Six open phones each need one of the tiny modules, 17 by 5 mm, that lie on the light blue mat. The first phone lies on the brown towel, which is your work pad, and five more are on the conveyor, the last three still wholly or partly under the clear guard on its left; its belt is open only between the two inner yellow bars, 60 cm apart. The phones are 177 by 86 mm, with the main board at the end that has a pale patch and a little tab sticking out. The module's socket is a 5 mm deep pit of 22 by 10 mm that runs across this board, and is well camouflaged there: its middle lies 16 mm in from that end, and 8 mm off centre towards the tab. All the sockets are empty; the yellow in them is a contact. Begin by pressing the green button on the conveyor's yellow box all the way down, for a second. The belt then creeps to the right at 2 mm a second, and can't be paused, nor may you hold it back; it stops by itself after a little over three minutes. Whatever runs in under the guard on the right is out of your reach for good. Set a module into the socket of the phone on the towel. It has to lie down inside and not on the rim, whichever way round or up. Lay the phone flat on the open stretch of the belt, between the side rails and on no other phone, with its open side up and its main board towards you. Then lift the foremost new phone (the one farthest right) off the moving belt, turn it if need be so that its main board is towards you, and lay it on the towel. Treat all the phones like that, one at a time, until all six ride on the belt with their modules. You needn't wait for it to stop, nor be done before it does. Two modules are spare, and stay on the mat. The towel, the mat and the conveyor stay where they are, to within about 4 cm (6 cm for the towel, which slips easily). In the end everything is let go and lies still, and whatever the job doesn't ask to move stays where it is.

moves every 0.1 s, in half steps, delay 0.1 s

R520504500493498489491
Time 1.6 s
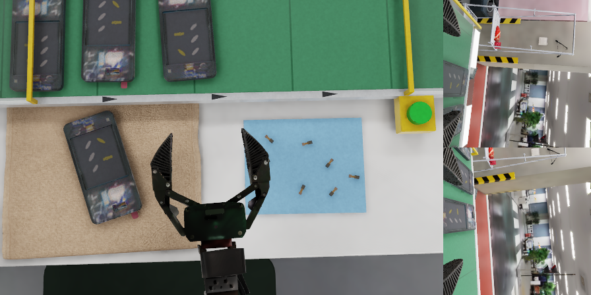C583 R489669280491505600599509508095e507652130 L357669287489504599599492511095e369652137

R540508502486498479491
R564502501482498484477e581494503
R570502500477498494481e594492510
R563498501481498494487
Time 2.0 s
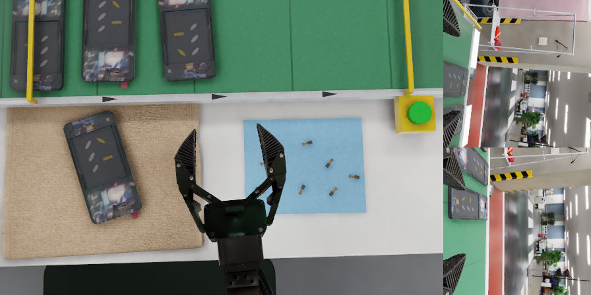C583 R498672280490518598600501510081e516651131 L357669287489504599599492511095e369652137

R561496503481498496478
R569504502477496496482e569490524
R575498506479498496486e576488532
R575500506479498494477
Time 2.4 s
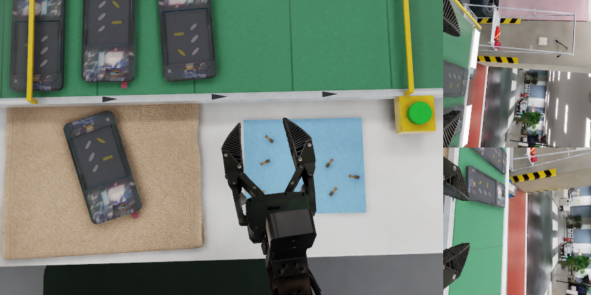C583 R510675279488535593599501512058e529650134 L357669287489504599599492511095e369652137

R575502504477498494481
R575498506477498494486
R575498506479500494478
R577500505477500494481
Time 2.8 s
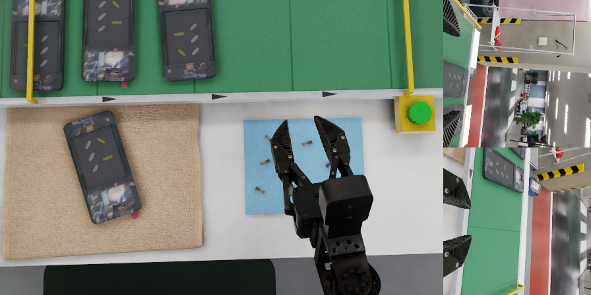C583 R524677279488551585599501514037e540649143 L357669287489504599599492511095e369652137

R575506506477498496486
R577502507479498496483
R577510504475498495486
R575508504475500495490
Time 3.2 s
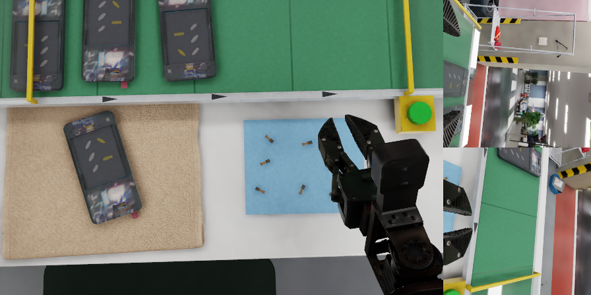C583 R538679279488566574599501516016e549645154 L357669287489504599599492511095e369652137

R573510506477500494494
R573516504477498494500e564444549
R573520502475498495500e566434547
R572520500475498495500
